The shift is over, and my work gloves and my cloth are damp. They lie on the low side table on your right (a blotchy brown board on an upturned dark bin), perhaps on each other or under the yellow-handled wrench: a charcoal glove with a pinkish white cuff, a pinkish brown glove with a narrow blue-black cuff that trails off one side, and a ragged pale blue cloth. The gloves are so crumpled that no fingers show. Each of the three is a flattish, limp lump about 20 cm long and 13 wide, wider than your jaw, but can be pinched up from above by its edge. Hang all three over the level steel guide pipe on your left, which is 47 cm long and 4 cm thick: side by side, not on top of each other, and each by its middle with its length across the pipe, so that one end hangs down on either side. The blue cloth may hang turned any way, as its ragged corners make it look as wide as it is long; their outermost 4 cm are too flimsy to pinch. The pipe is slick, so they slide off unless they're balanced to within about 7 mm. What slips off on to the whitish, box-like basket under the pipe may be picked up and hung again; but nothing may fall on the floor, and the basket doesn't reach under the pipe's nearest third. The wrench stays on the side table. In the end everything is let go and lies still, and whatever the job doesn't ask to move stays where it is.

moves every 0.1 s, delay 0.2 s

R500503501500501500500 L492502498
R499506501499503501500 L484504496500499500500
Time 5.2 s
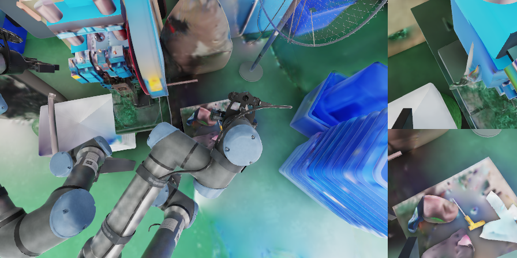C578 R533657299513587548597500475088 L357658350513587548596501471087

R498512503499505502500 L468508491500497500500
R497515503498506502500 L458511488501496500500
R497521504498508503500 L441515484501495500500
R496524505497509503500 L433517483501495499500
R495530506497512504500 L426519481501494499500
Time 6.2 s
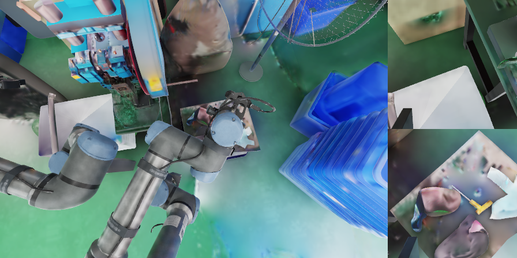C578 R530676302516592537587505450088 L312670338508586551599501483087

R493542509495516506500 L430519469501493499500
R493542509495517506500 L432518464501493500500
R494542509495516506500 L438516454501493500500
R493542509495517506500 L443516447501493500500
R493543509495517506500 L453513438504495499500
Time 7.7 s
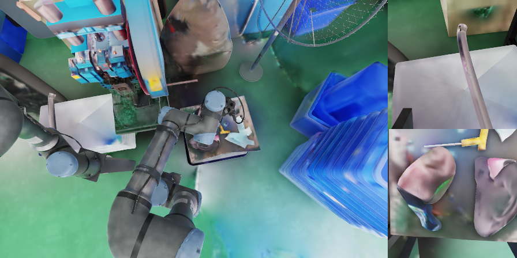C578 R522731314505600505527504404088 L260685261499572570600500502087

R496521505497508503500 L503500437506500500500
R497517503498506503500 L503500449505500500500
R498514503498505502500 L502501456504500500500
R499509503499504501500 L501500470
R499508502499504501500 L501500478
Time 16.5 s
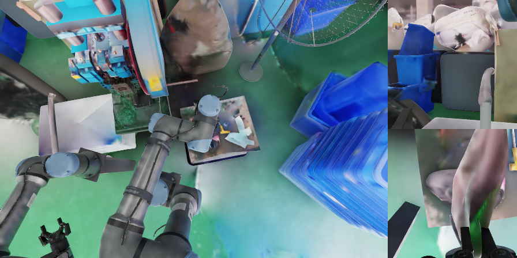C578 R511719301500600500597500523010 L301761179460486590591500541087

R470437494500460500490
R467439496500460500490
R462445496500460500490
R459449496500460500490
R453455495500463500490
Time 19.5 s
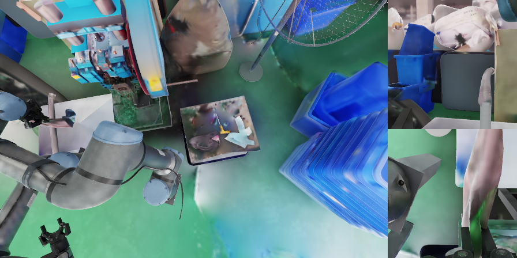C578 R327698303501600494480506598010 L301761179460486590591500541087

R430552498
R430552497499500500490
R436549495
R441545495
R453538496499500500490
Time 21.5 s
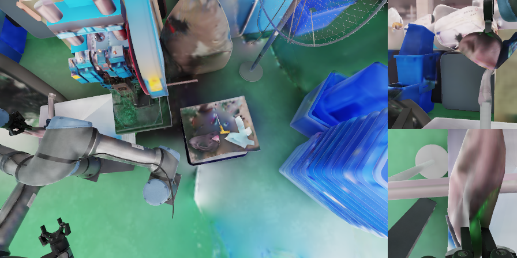C578 R275736302501600492480508598010 L301761179460486590591500541087

hold
hold
hold
hold
hold
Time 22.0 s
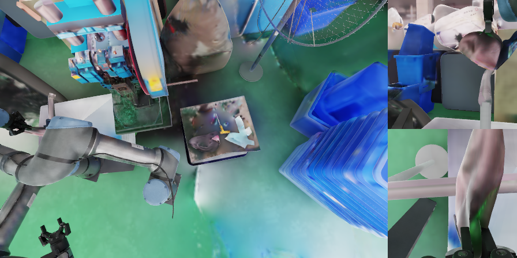C578 R275736302501600492480508598010 L301761179460486590591500541087

hold
hold
hold
hold
hold
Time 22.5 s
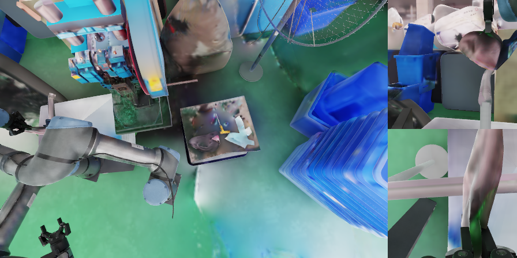C578 R275736302501600492480508598010 L301761179460486590591500541087

hold
hold
hold
hold
hold
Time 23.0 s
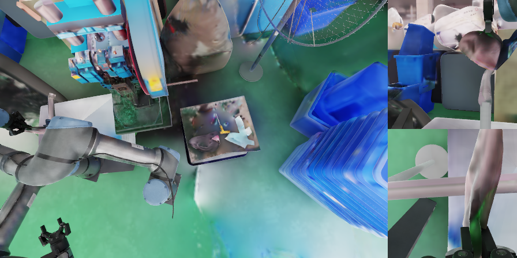C578 R275736302501600492480508598010 L301761179460486590591500541087

hold
hold
hold
hold
hold
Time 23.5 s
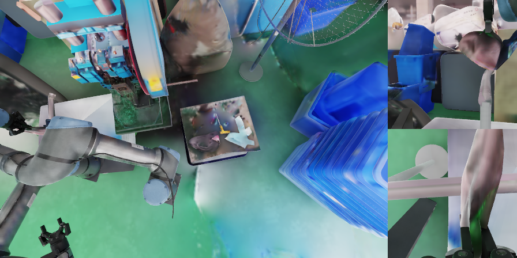C578 R275736302501600492480508598010 L301761179460486590591500541087

hold
hold
hold
hold
hold
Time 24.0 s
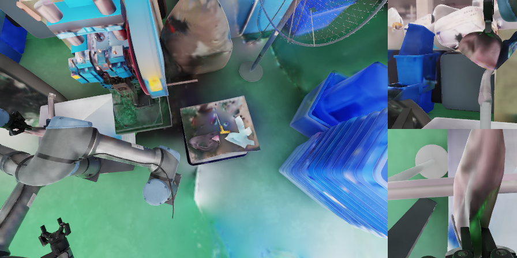C578 R275736302501600492480508598010 L301761179460486590591500541087

hold
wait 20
R500507504
R499514509
R498523517
R497527521
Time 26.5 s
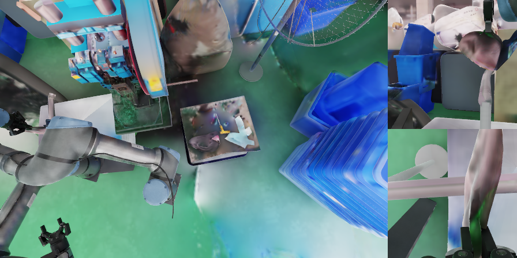C578 R275737302501600492480508598010 L301761179460486590591500541087

R495527525
R494526527
R494525527
R495526527
R495528524
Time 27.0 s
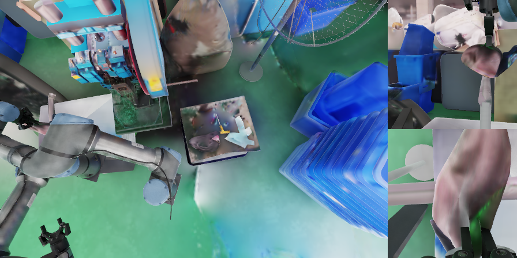C578 R273747311502600492480509598010 L301761179460486590591500541087

R496530522
R496531516
R497530513
R498524507
R500519504
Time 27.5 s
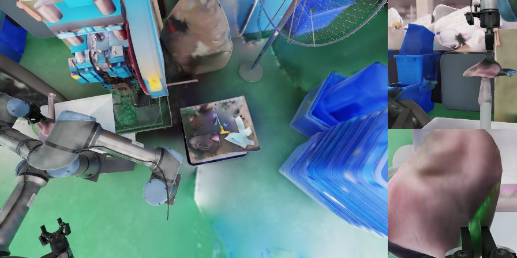C578 R271762322502600492480509598010 L301761179460486590591500541087

R500510501
R501506500
hold
hold
hold
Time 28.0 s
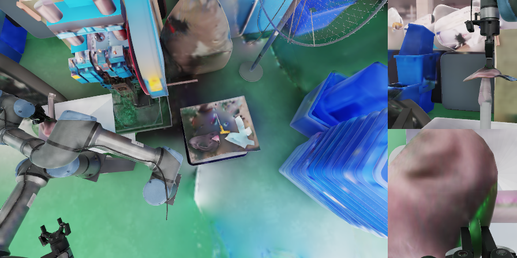C578 R271768323501600492480509598010 L301761179460486590591500541087

hold
R500500500499500500520
R500499500499500500520
R500499500500500500520
R500500501500500500511
R500491501
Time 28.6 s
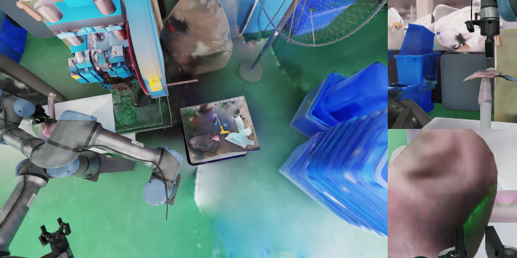C578 R271768323501600491480509598019 L301761179460486590591500541087

R498479500
R503464501
R505450501
R522442495
R536441490
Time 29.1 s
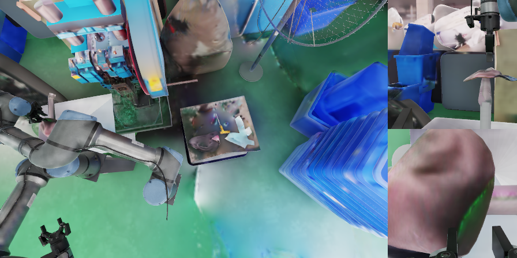C578 R272760323502600491480510598030 L301761179460486590591500541087

R553441485501500500500
R557440484
R561440483
R560439483
R561440482501500500500
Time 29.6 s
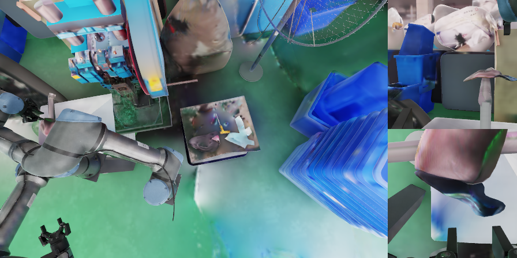C578 R290734318502600491480509598030 L301761179460486590591500541087

R561441482
R563443481
R564445481501500500500
R567448480
R567449480502501501500
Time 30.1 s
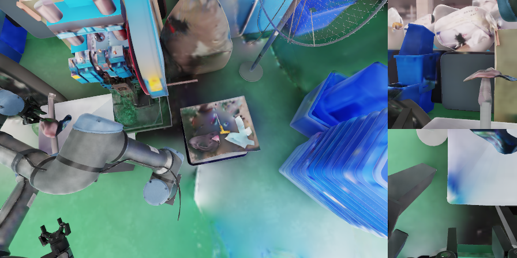C578 R318708309502600492480508598030 L301761179460486590591500541087

R570453479502502501500
R571455478502503501500
R573459478502503500500
R573460478502503500500
R576464479503503500500
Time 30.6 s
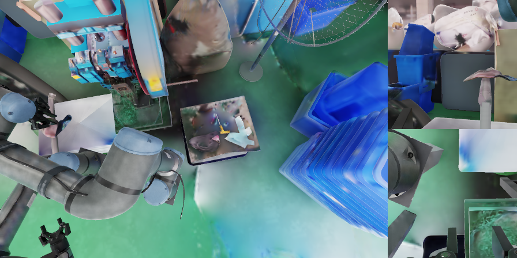C578 R349686299501600495482505598030 L301761179460486590591500541087

R578467481502503500500
R581473485502504500500
R582476488502504500500
R584482493502501500500
R585485497
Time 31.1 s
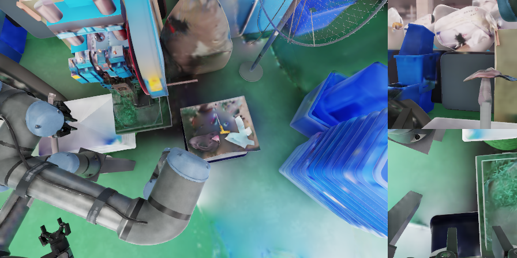C578 R384671291500600498488502599030 L301761179460486590591500541087

R586492503500497500505
R586495506500497500505
R585500510500497500508
R585502511500497500500
R585508513500498500505
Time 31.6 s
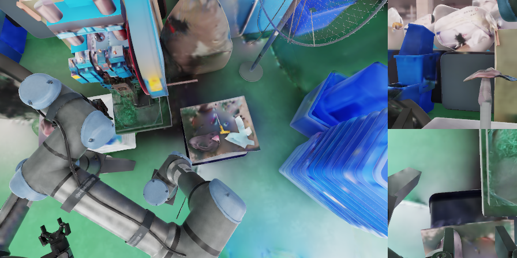C578 R422665291500600500485500599035 L301761179460486590591500541087

R585510513500497500500
R583519513500497500505
R581525513500497500500
R576539512500497500505
R571546511
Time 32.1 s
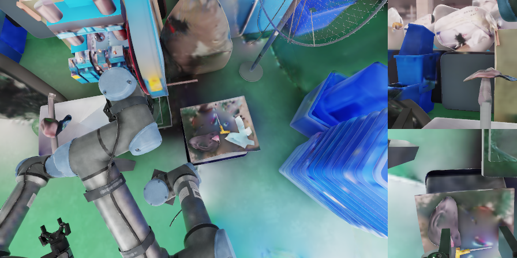C578 R460670297500600500481500598041 L301761179460486590591500541087

R562558509
R555564508
R544573506
R538577505
R529582503
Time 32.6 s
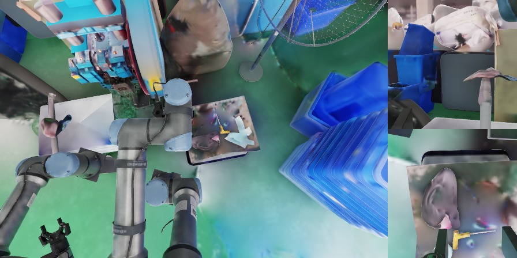C578 R490694302500600500479500598045 L301761179460486590591500541087

R524583502
R520584502
R520584502
R520584502
R520584501
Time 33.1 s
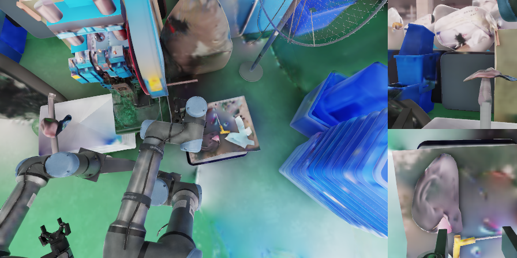C578 R502731303500600500479500598045 L301761179460486590591500541087

R520584501
R520584501
R520584501
R520584501
R515579500
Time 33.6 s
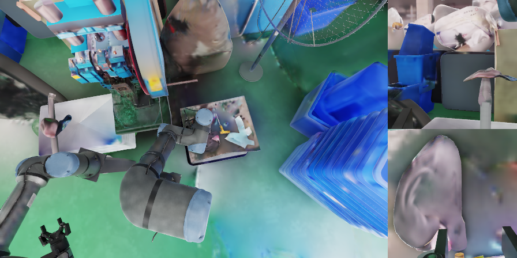C578 R511769305500600500479500598045 L301761179460486590591500541087

R511573500
R505559500
R503550500
R500534499
R501526500
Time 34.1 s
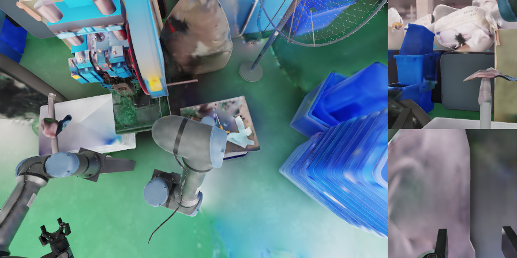C578 R516801305500600500479500598045 L301761179460486590591500541087

R500512500
R501506500
R500500500
hold
R500501500
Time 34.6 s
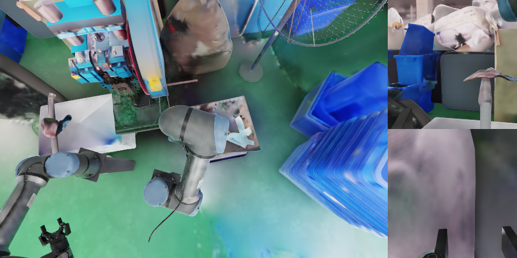C578 R516810305500600500479500598045 L301761179460486590591500541087

R500502500500499500500
R500503500
R500503500500498500500
R500503500
R500503500
R500503501
R500503501
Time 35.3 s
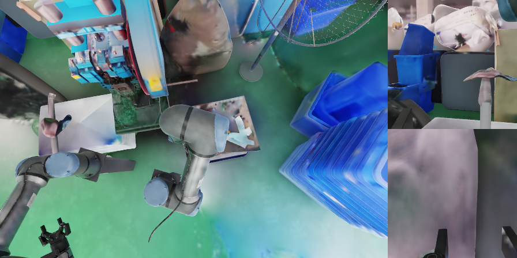C578 R516811305500600500477500597045 L301761179460486590591500541087

R500503501
R500503500
R500503500
R500502500
R500502500
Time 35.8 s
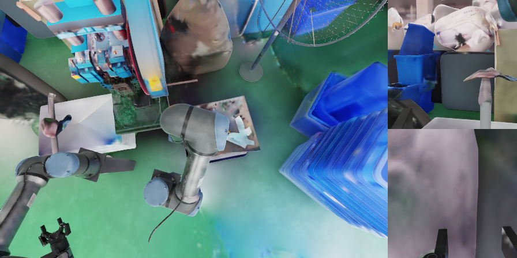C578 R516812305500600500477500597045 L301761179460486590591500541087

R500503501
R500503501
R500503501
R500503500
R500503500
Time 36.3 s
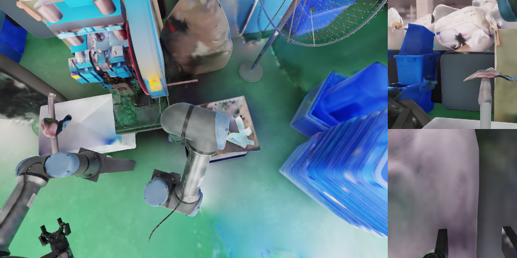C578 R516813305500600500477500597045 L301761179460486590591500541087

R500503500
R500503501
R500503501
R500503501
R500503500
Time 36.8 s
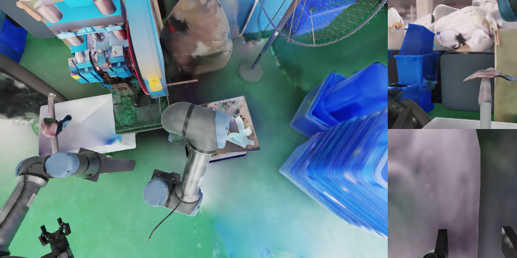C578 R516814305500600500477500597045 L301761179460486590591500541087

R500503500
R500500500
R500500500
hold
hold
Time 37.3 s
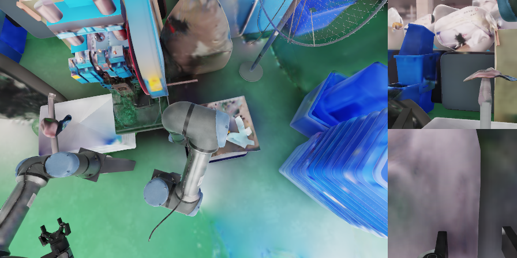C578 R516815305500600500477500597045 L301761179460486590591500541087

R500500500500500500460
R500500500500500500460
R500500500500500500460
R500497499500500500471
R500499499500500500485
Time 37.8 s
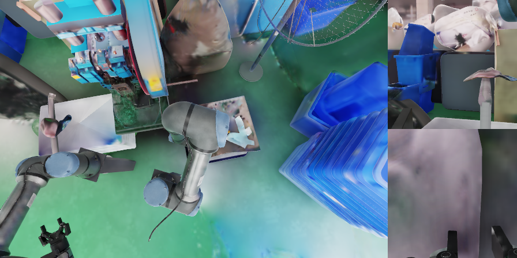C578 R516815305500600500477500597029 L301761179460486590591500541087

R499497498500500500491
R500498499500500500490
R500498500500500500491
hold
hold
